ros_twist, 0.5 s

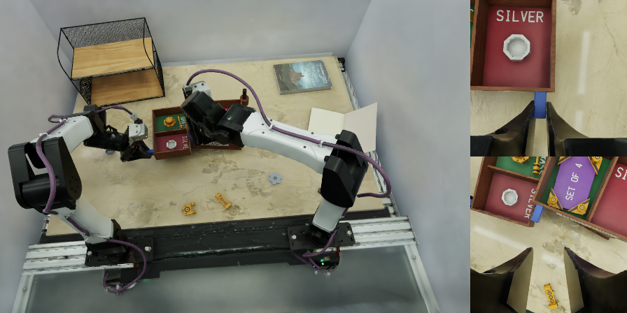R 290 33 201, 63 32 -70, 37 -92 -9, 38. L 301 225 84, 9 -80 -60, -99 -12 1, 12. Camera -166 -35 902, 47 -3 -88, -8 -100 -1

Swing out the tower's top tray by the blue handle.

right_twist: {linear: {x: 0.001, y: 0.039, z: -0.036}, angular: {x: -0.10, y: 0.09, z: -0.29}}
right_gripper: {position: 0.038}
left_twist: {linear: {x: 0.000, y: 0.000, z: 0.000}, angular: {x: 0.00, y: 0.00, z: 0.00}}
left_gripper: {position: 0.000}
